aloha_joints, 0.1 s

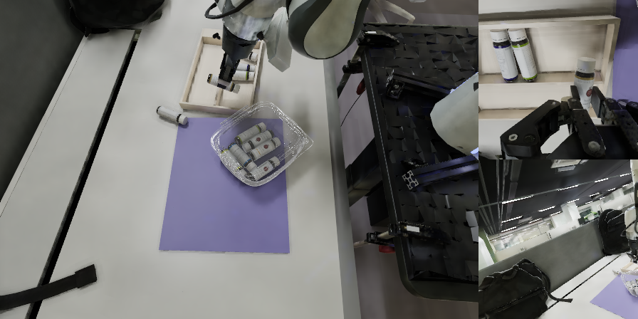R joints -13 26 -2 -142 -19 186 13, 520 -107 79, 28 -7 -96, 16 99 -3, 22. Camera 452 351 566, 3 -45 -89, -100 -7 0
[-0.224, 0.457, -0.034, -2.478, -0.329, 3.239, 0.221, 0.25]

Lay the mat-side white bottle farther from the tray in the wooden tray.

[-0.352, 0.419, 0.053, -2.541, -0.380, 3.277, 0.162, 0.00]
